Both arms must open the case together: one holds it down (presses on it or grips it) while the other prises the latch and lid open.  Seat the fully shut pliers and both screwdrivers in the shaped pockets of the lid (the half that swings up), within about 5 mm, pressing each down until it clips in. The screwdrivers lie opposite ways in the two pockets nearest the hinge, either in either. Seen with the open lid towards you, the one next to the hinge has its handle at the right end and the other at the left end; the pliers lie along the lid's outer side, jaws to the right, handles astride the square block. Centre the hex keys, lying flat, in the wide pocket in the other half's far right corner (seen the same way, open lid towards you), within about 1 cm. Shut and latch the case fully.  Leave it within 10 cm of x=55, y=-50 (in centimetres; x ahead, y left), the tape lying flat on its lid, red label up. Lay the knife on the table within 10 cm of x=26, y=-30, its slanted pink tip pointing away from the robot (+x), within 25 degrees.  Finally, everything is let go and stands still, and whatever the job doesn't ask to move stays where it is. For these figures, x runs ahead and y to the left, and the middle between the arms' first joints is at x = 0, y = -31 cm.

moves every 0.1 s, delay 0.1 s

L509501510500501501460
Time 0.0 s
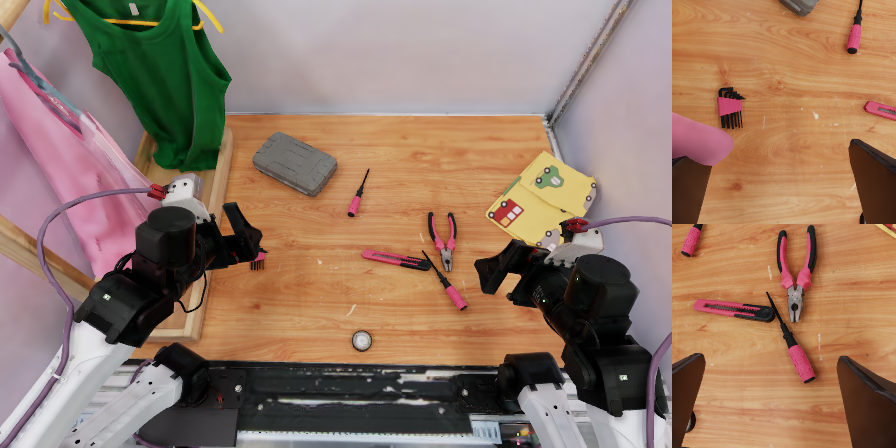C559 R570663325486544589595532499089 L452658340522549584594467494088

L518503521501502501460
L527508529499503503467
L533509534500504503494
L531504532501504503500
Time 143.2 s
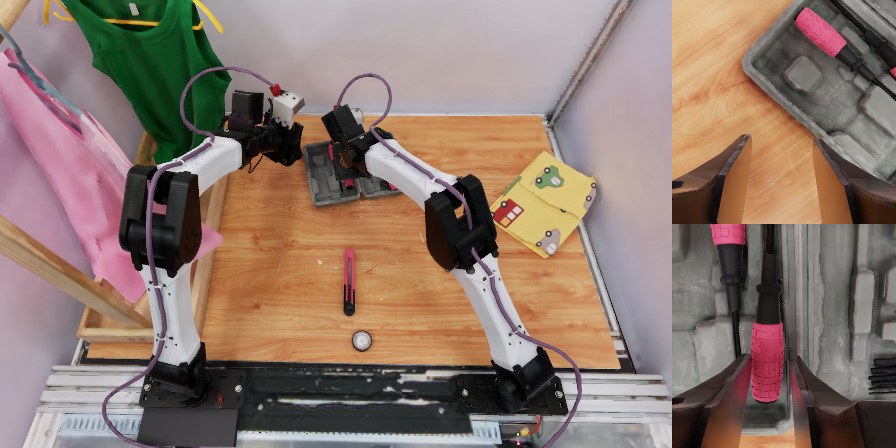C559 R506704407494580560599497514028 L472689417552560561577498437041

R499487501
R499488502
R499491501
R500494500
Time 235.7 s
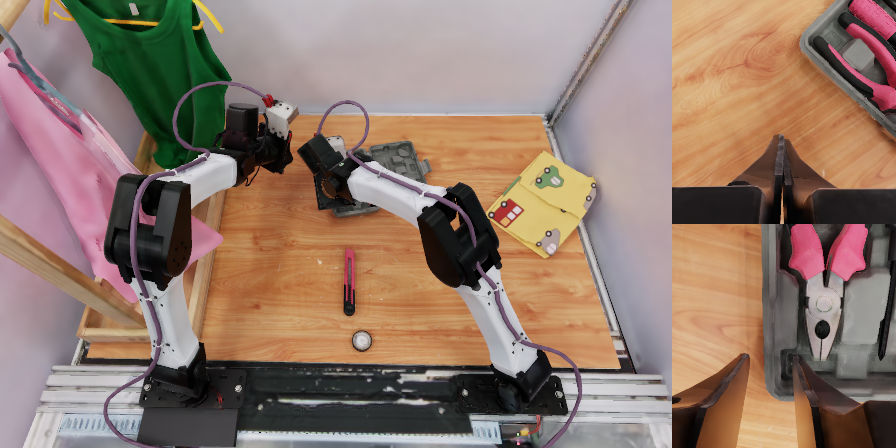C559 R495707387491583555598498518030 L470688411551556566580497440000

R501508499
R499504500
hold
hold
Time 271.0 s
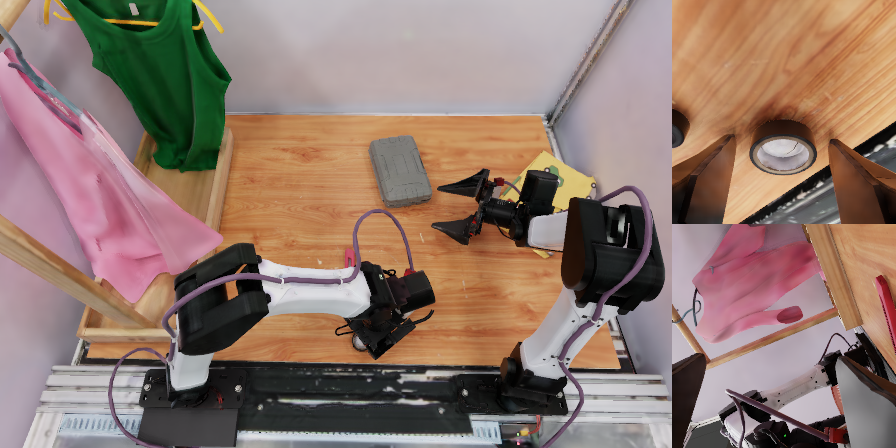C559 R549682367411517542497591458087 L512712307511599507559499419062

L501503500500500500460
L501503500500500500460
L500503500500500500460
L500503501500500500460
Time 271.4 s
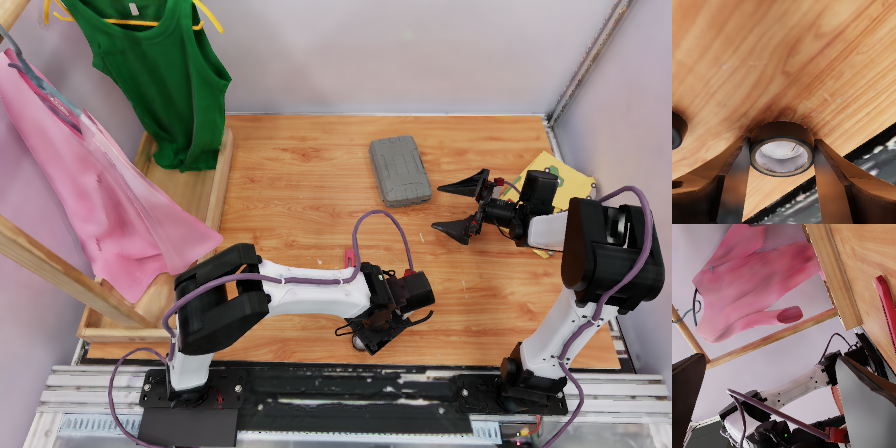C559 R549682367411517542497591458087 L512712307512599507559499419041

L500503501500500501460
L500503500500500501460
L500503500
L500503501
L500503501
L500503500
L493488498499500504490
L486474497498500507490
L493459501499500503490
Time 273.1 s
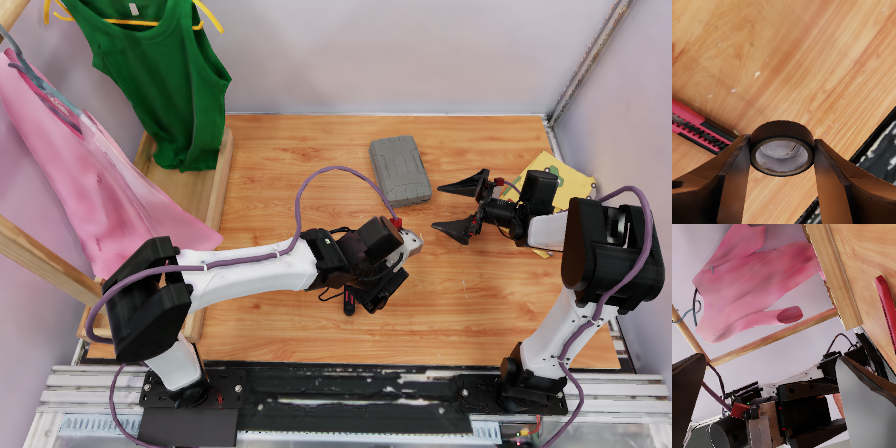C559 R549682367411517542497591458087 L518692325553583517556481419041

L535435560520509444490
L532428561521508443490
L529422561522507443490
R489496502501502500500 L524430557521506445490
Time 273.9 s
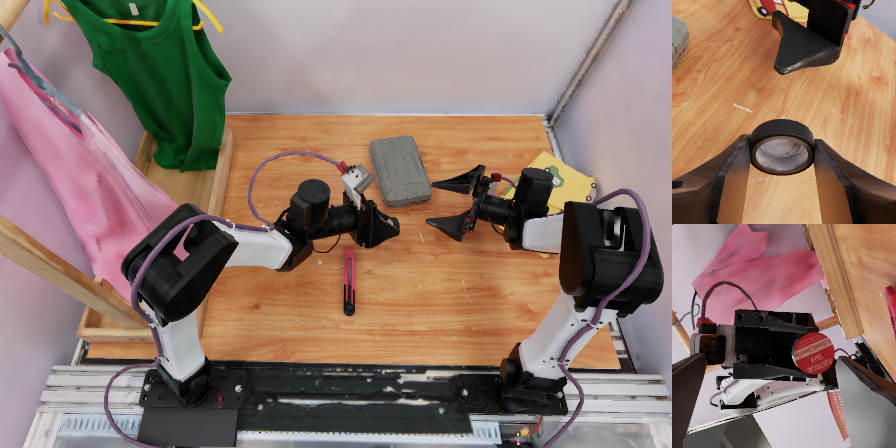C559 R542679367412517544498592461087 L527683361594514530533458416041

R483505491496500501500 L504475511508503487490
R495506497496501501500 L505465507510504489490
R497506497496501501500 L504465507510503490490
R498507496496501501500 L503470506509503492490
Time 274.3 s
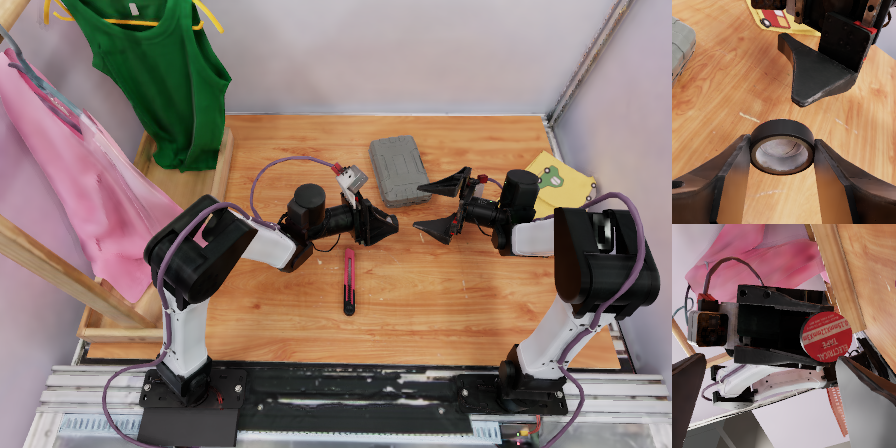C559 R538678366411517543499592461087 L527684362595509530530456415041

R498507496496501501500 L503473507508502494490
R498507496496500500500 L502477507507502495490
R498505497 L502481506505501496490
R498504498 L500489503503500498490
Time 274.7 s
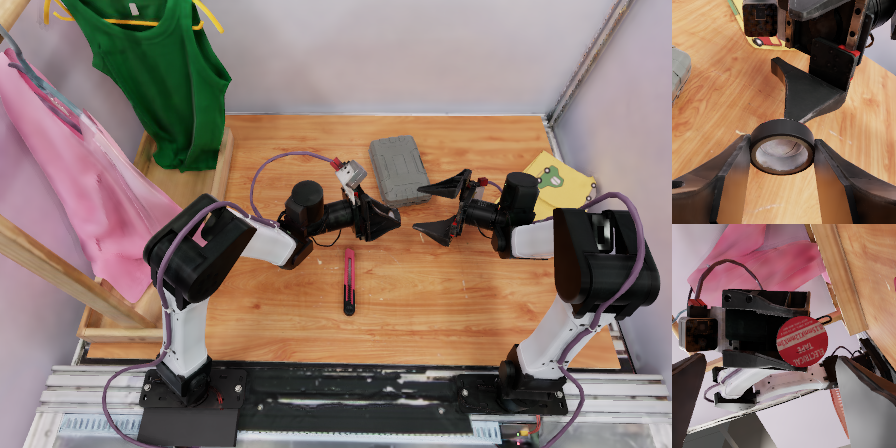C559 R539679365412517543498591460087 L528679363596503528527459413041

R498503498 L500495500
R498503498
R498503498
R499502499
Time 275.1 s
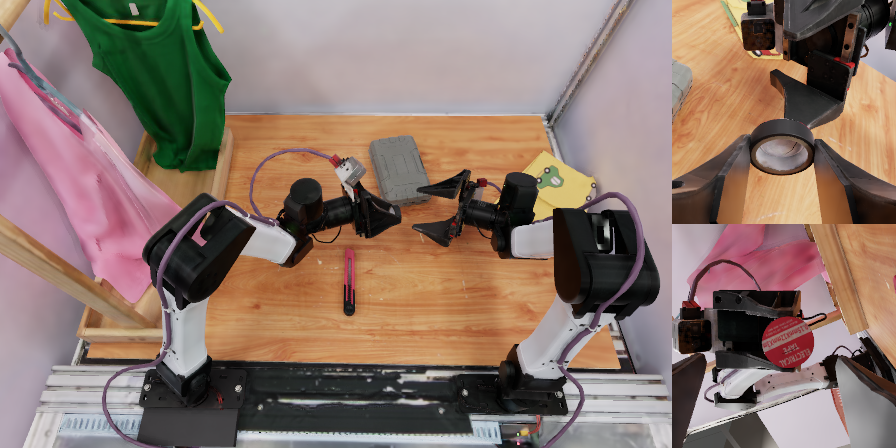C559 R538679365411517543498591458087 L528677363596501528526460412041

hold
hold
hold
hold
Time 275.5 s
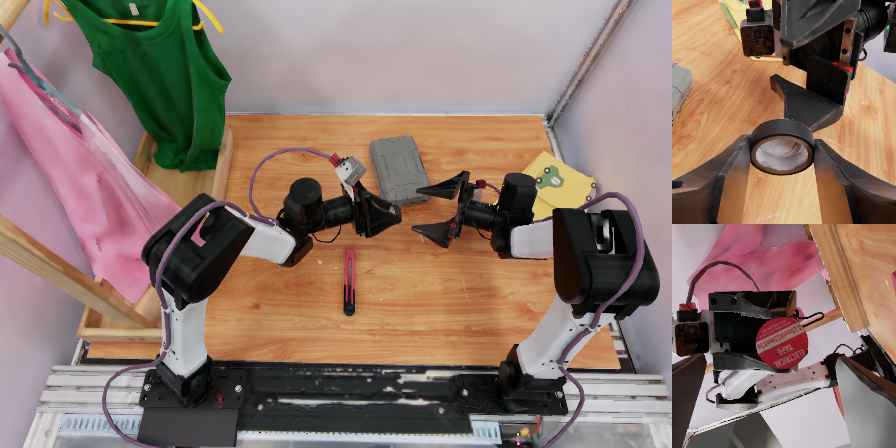C559 R538680365411518542498590457087 L528676363596500528526460412041

L500503500
L500505500
L499504500
L499503500
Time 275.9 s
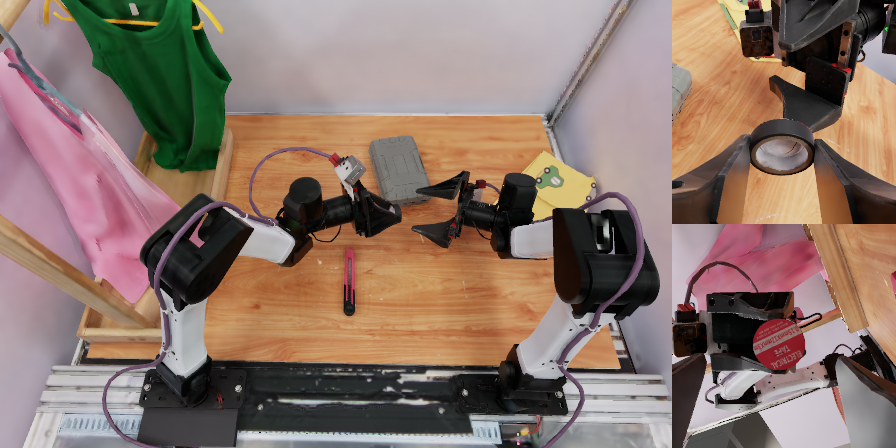C559 R538680365411518542498590457087 L528676363596501528526460412041

L499502500
L500502500
hold
R493499503501502501500
R487499505502503501500
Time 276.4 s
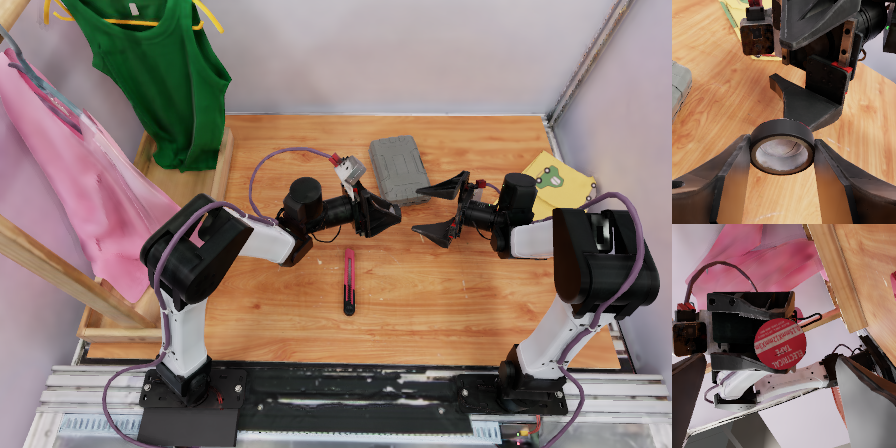C559 R538680365411518542498590457087 L528676363596501528526460412041

R481500503
R481503501499502501500
R488505501498502501500
R491505501497503501500
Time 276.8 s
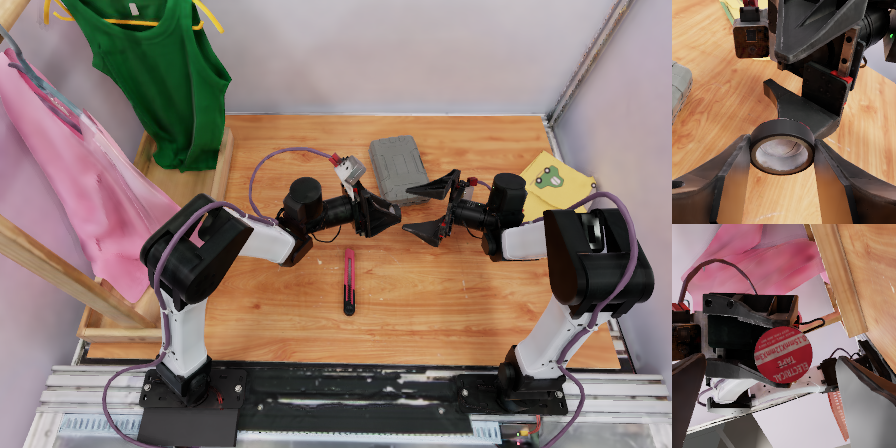C559 R532679365411517543499592461087 L528676363596501528526460412041

R492504501497503501500
R492504499497502501500
R492503498497501501500
R493503498
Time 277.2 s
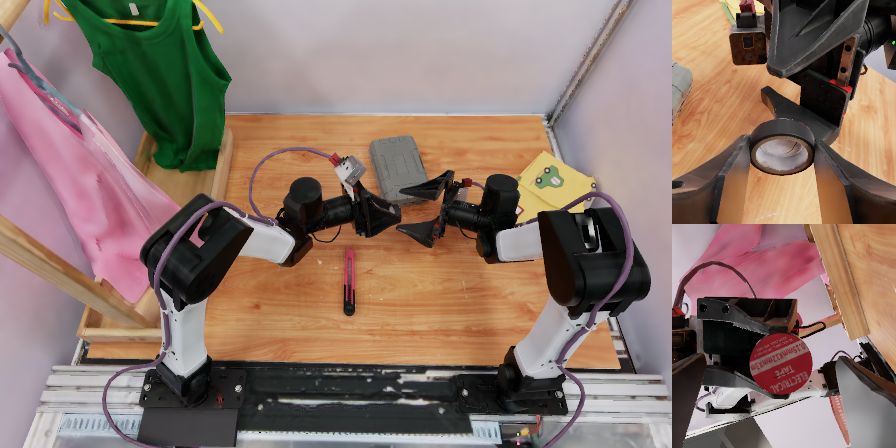C559 R529679365411518543499592460087 L528676363596501528526460412041

R493503497
R492502496498500501500
R495501497
R498501499
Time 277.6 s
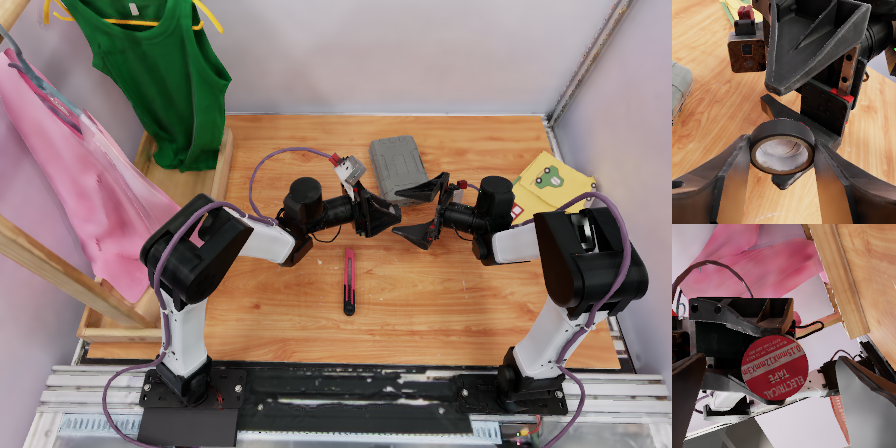C559 R527680364411518542499591459087 L528676363596501528526460412041

hold
hold
R500500500499501501460
R500500500499501501460
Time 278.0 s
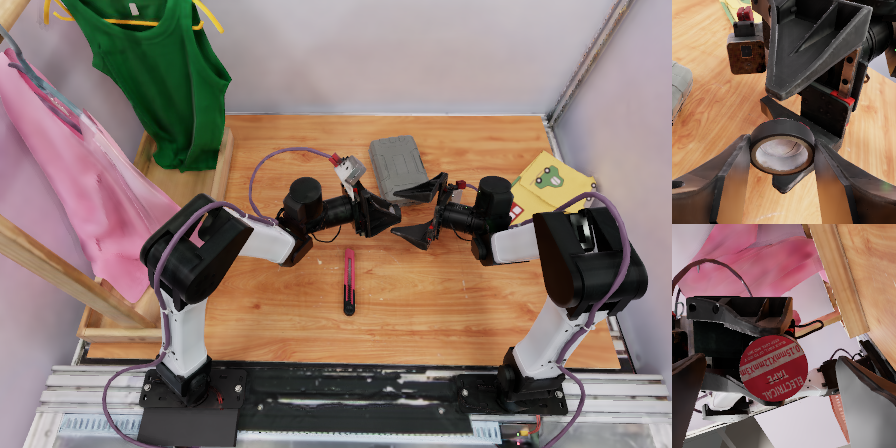C559 R526680363411518542499591459077 L528676363596501528526460412041

R500501500499501501460
R500501500499501501460
R500500501500500501460
R500499501500500501460 L500502500
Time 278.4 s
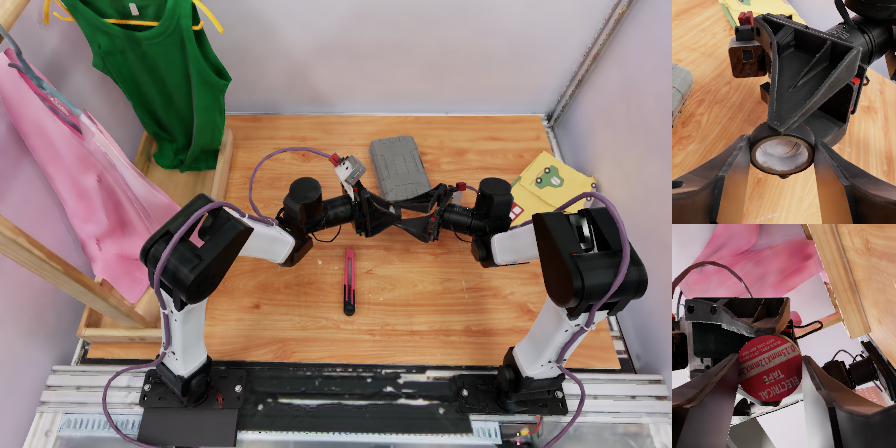C559 R527680363411518543499591458041 L528676363596501528526461412041

R500499501500500500460 L500502500
R500499501500500500460 L500502500
L500502499
hold
L500502499
hold
L499502500
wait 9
L500501500500500500525
L500501500500500500525
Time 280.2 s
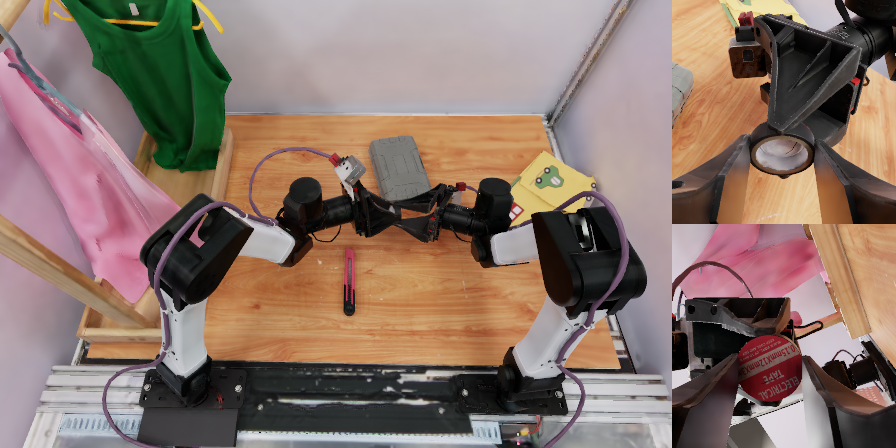C559 R527680363411518543498591458041 L528676364596501528526461412041

L500501500500500500524
hold
R500501498
R500501498
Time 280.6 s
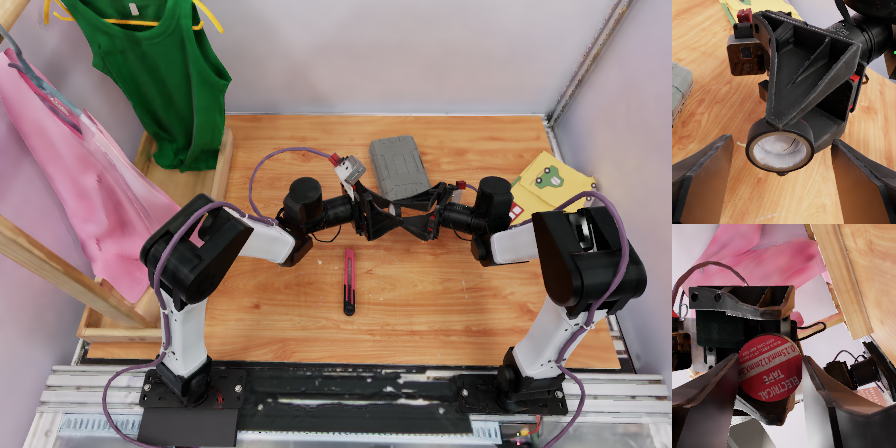C559 R526680364411518543498591458041 L528676364596501528526460412065

R500501498
hold
R500501498
L489500494501502499500
L478498489502503499500
R504517500497499488490 L465497483501503499500
R507532502495499476490 L457487482503503498500
R511531511499499466490 L454469477505502496523
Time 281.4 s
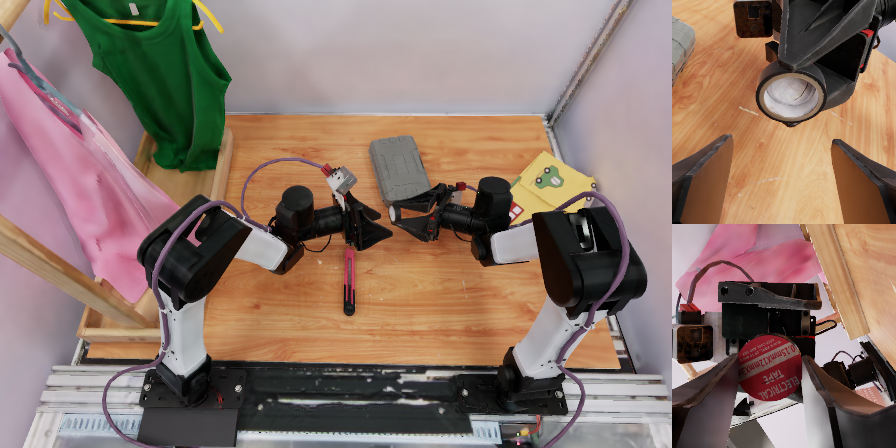C559 R527682364412522542502590456041 L521684360596507528528456415065

R515523520505498460490 L455459471507503495523
R517516526508497457490 L460458467507503495516
R518515527508497455490 L464463467505503496500
R519514528508497455490 L471470473505502497500
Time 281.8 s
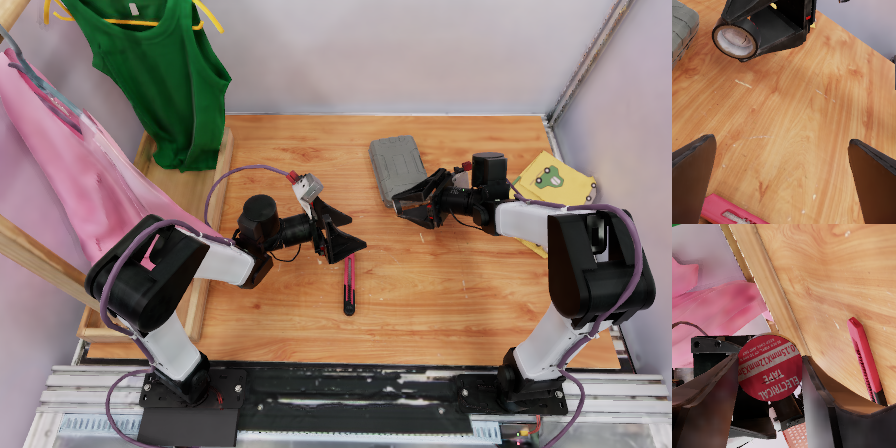C559 R530685373424547545532587462041 L507676352596504529528457414087

R520515529507498455490 L476476479504501498500
R522518530506498455490 L485485487
R523522532505499454490 L492492492
R523524531505500454490 L497497496
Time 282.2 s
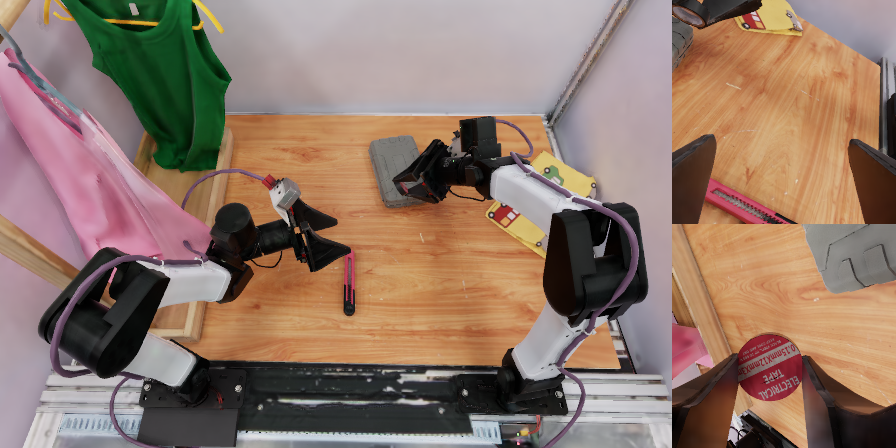C559 R534683385450569552568569474041 L500669346596500529527461412087

R523521532505500454490 L498498497
R524516535506500454490 L498497498
R525513538507501454490 L498497498
R524511538507501455490 L498496498
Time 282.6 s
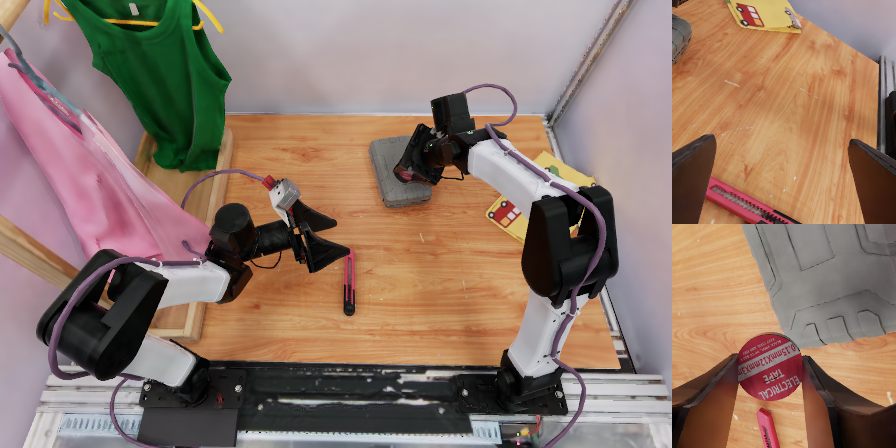C559 R536685394475579556588544479041 L500670346596501529527460412087

R523510535507501456490 L499496498
R514510533506500463490 L499496499
R505510531506500470490
R505509521504500480490
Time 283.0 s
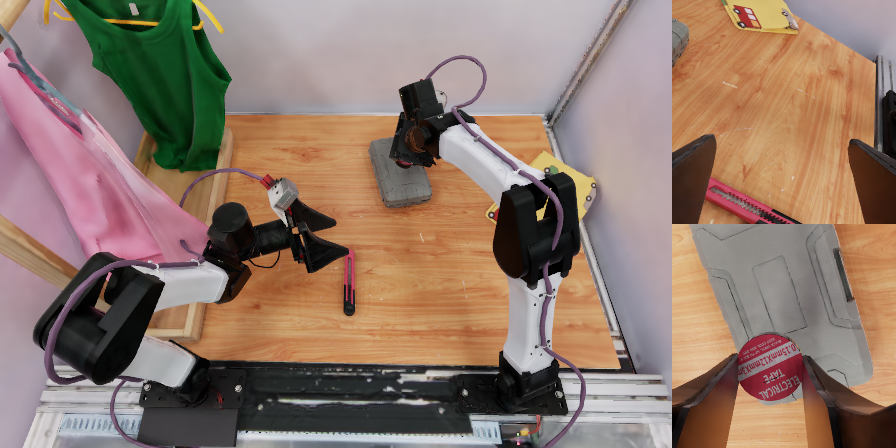C559 R537686406503577564598509484041 L499669346596500528525461412087

R507508512502501487490
R510506505500502492490
R510504506501502494490
R508504505500502495490
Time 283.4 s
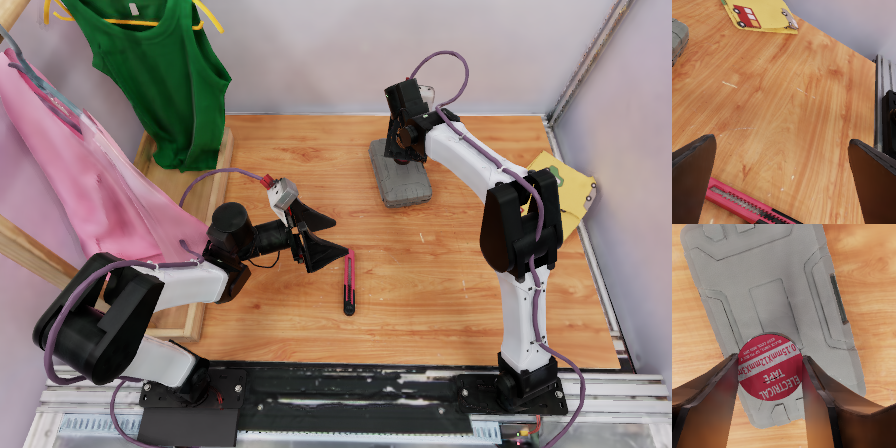C559 R537687408509576565599502484041 L499669346596500528525461412087

R507504506500501496490
R505504505500501497490
R504505503
R503504501
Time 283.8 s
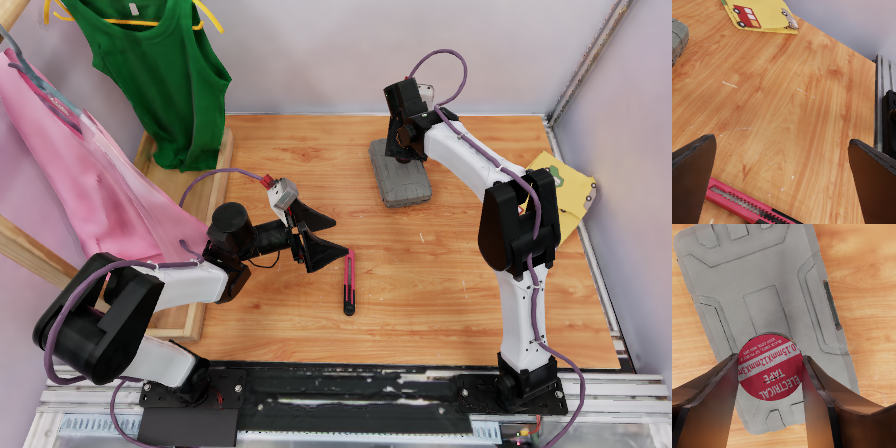C559 R538687409511575565599499484041 L499669346596500528525461412087

R502501501
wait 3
R500509505502502501490
R500519509503503502490
R500526508503503502490
